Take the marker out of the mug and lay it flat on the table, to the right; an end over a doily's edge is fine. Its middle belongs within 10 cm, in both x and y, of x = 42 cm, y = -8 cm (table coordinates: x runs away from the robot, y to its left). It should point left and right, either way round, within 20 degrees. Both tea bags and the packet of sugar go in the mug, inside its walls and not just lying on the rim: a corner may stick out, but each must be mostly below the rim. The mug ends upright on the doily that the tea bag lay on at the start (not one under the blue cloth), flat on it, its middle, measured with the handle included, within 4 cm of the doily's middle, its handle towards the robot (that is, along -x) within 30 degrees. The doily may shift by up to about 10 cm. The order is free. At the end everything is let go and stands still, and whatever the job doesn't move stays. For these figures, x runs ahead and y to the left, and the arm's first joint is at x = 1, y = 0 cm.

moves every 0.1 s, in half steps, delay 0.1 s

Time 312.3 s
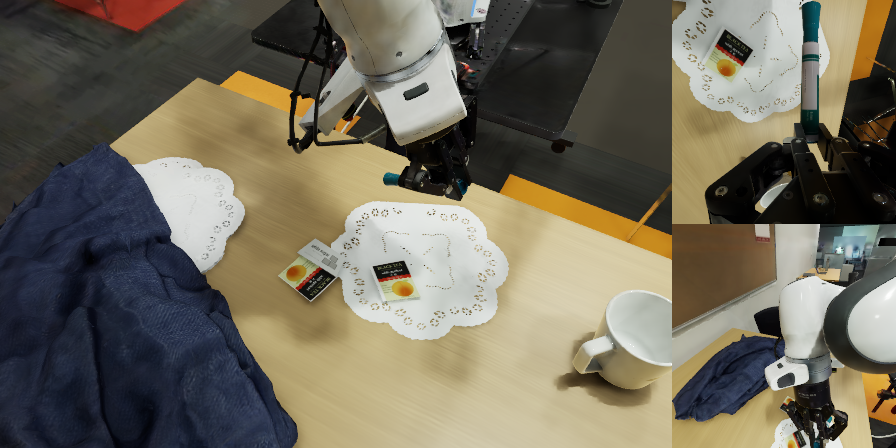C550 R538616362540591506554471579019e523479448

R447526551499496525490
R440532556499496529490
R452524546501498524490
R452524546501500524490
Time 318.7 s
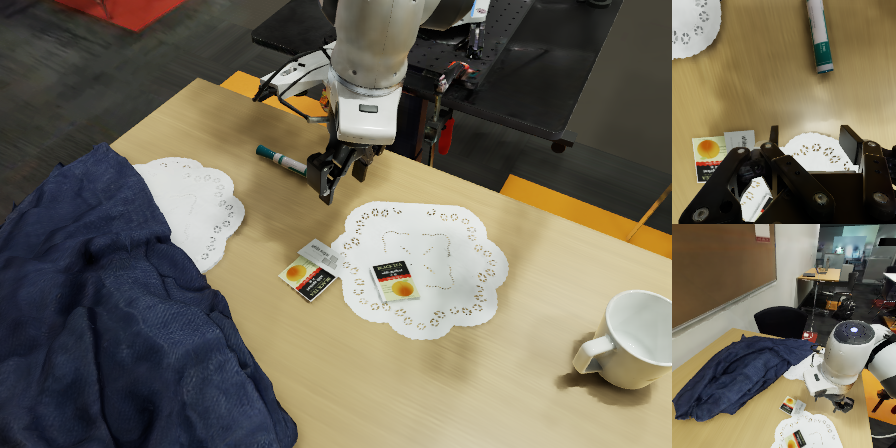C550 R505642385487599507572505569064e530482440

R535514426498534490500
R537514419498536490500
R535514428498534490500
R538514423498534490500
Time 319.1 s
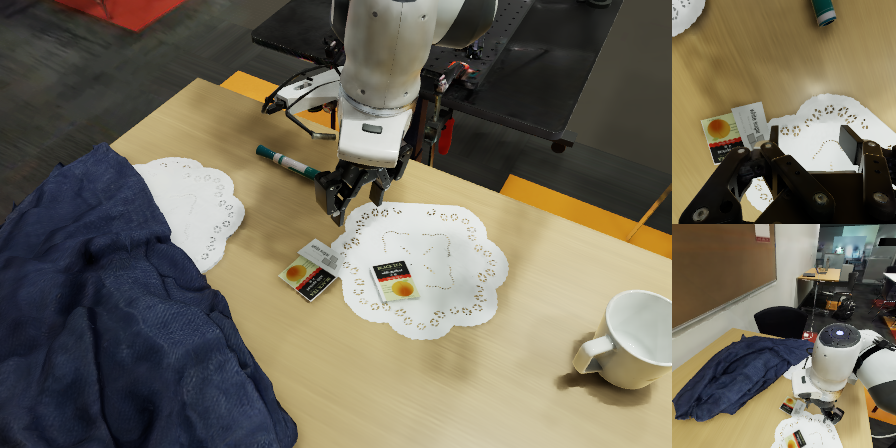C550 R510643374491600504582505556064e530485437

R538514423498534490500
R539514427500532490500
R531512447502524491500
R528512454503520493500
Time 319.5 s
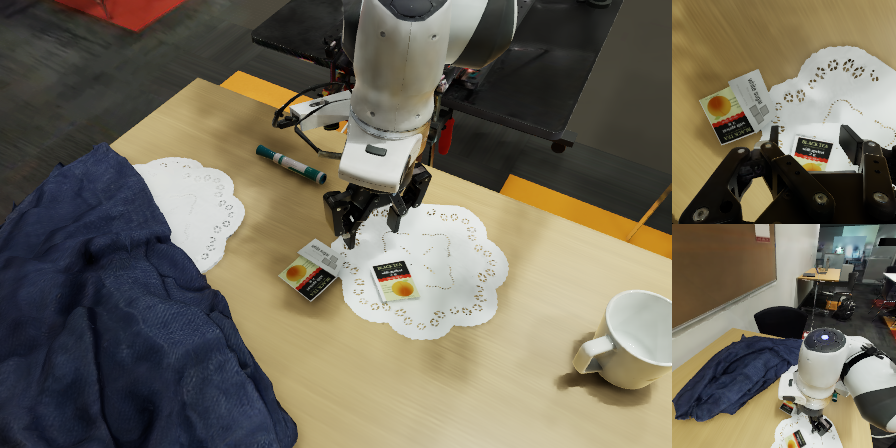C550 R515644364495600501590504543064e531488433

R523510461503518493500
R523510463503518493500
R524508465503516493500
R521508470503514493500
